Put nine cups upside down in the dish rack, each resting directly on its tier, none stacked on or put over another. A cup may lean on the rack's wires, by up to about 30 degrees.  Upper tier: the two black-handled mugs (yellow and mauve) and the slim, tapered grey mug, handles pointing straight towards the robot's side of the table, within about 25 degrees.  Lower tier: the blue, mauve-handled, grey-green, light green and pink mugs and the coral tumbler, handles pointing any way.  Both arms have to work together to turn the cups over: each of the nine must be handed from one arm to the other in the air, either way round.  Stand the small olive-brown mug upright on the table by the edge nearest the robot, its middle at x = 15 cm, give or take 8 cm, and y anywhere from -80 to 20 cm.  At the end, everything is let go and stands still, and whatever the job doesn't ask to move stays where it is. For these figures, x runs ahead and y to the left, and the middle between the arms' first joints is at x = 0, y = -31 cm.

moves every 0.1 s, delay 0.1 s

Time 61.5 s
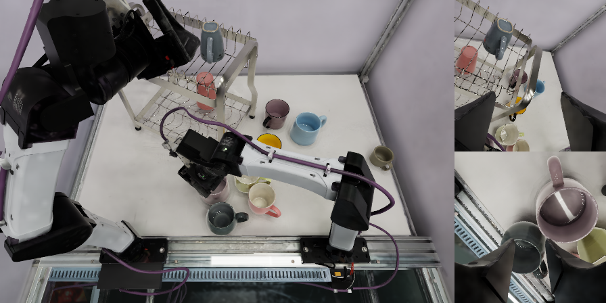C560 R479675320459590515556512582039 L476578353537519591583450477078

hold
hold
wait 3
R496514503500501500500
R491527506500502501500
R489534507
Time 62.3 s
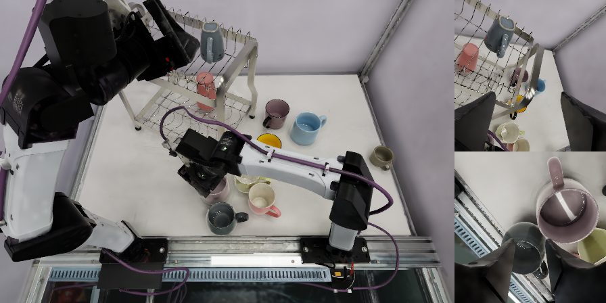C560 R478676321458590515556512582039 L476579353537521591584450478078

R492540506
R494536505
R494529505
R494522504502501502500
R495520504
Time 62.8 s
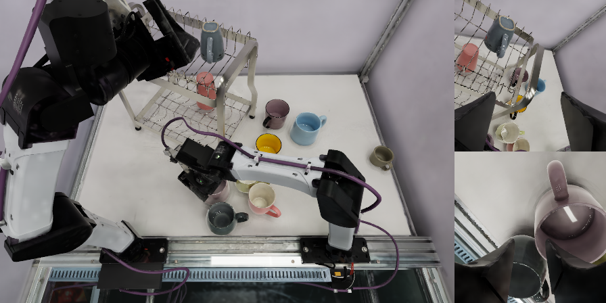C560 R476688322460590515557512581039 L476579353537521591584450478078

R498518503501501500500
R500518502
R501517501
R502517501
R502518501
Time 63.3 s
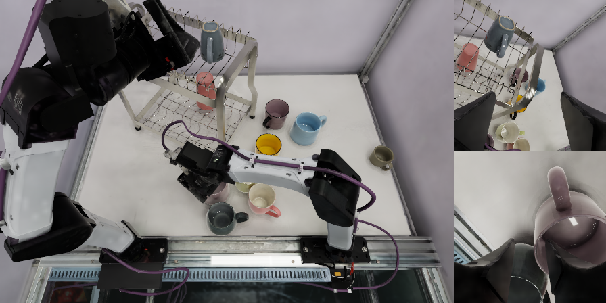C560 R475692322459590515557513581039 L476579353537521591584450478078

R502516501
R502513501
R502510501
R502508501
R502508500
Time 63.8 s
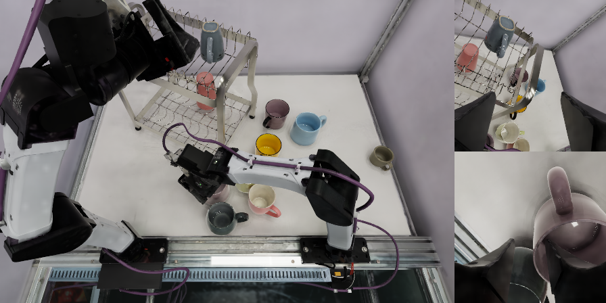C560 R475694322459590515557513581039 L476579353537521591584450478078

R503507500
R501504500
hold
hold
hold
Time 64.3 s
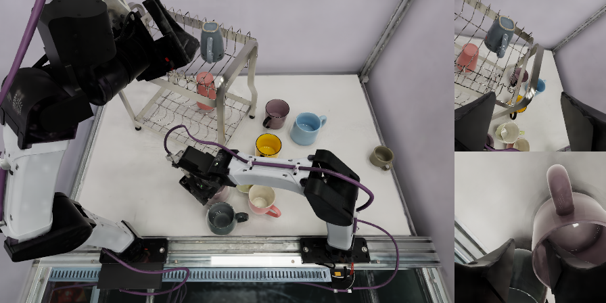C560 R475696322459590515558513581039 L476579353537521591584450478078

hold
hold
R501500500499500499460 L501499501501500499500
R501500500499500499460 L502498500501500498500
R501500500499500499474 L502500500
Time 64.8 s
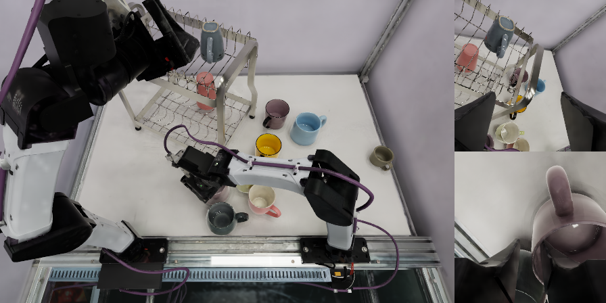C560 R475696322459590516558512581015 L476579353537520591583449477078

L503504500500500498500
R504500497499499498500 L504508501499500498500
R507500496498499496500 L504508501
R508487496498499496496 L505507501499500498500
R509474495498500495496 L504507501499500498500
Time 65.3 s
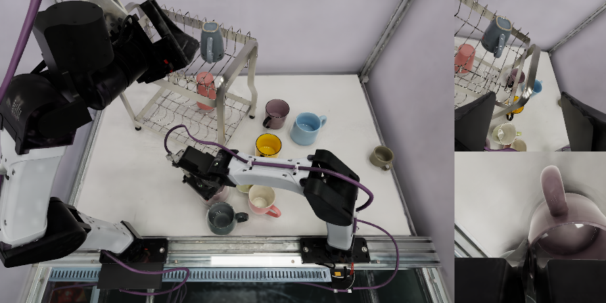C560 R476696322460590516558512580004 L476579352538518591582447476078

R502460498499500500496 L504508502499500498500
R491447503501500507496 L504508502499500498500
R485449506502500511496 L504506502
R485445506503501516496 L504506502499501498500
R487441506504503520496 L505507501
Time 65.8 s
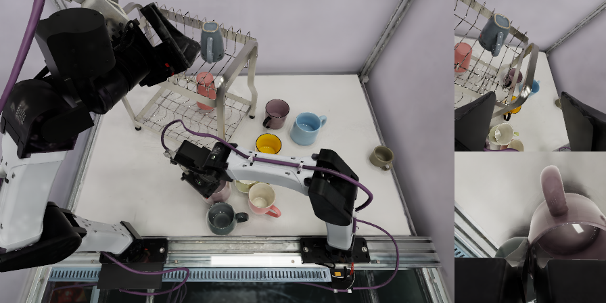C560 R476690321463592513559512580004 L477580351539517591580445476078

R491433504505504525496 L505509501498501498500
R492425504506505529496 L505509500
R496423502506506532496 L506508500498501498500
R497425502506506534496 L506509500
R501429501505506536496 L507509500498501498500
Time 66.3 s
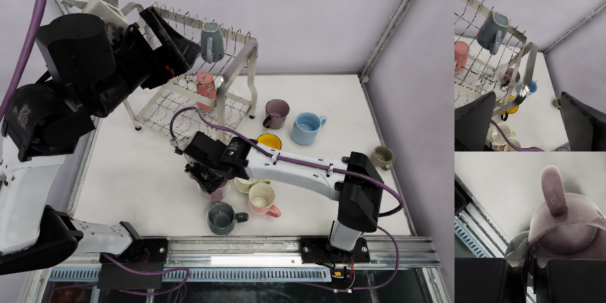C560 R478677321449584516560522577004 L477581351539516591579443476078

R505429500505507537496 L506510501
R507426501505507539496 L506509501498501498500
R508423502505507541496 L505509501
R510421503506506543496 L505509501499501498500
R512421504506506543496 L505509500
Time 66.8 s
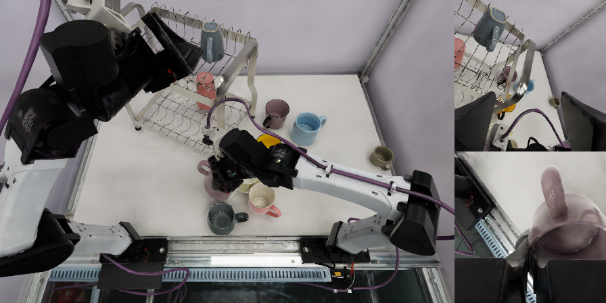C560 R487665319430567523560539570004 L478582350540516590577441476078

R513420504506506543496 L505505502499501497500
R514419505506505544496 L505499503500500496500
R515418506507505544496 L512502499501502488500
R517418506508504544496 L518508494501503482500
R508426504509502536496 L516510494500503484500
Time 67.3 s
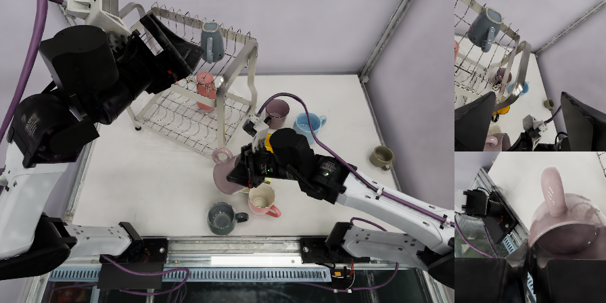C560 R498653321415542533553560561004 L479583349542512590573437474078

R508425503510501536496 L516512491500504481500
R510424504511501536496 L516515491500503478500
R510431502511500533496 L516522492499503482500
R516427505512502534496 L518524489498504480500
R517422504513502536496 L518520490499504478500
